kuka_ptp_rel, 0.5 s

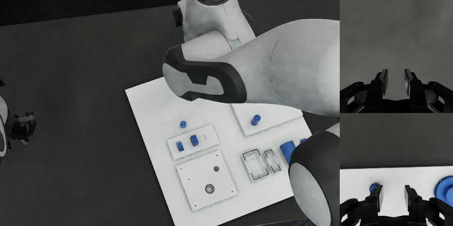R joints 8 26 4 -121 -5 148 -38, 573 -123 62, 3 -1 -100, 16 -99 1, 32. L joints 14 -10 -9 -148 -2 139 -48, 430 290 181, 0 0 -100, 18 -98 0, 26. Camera 157 26 1007, 31 -6 -95, -18 -98 0

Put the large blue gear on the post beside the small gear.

R: PTP_REL {A1 -5.72, A2 0.07, A3 -0.35, A4 -0.26, A5 0.26, A6 0.13, A7 -6.18}
R: GRIP(31.6)
L: GRIP(26.2)
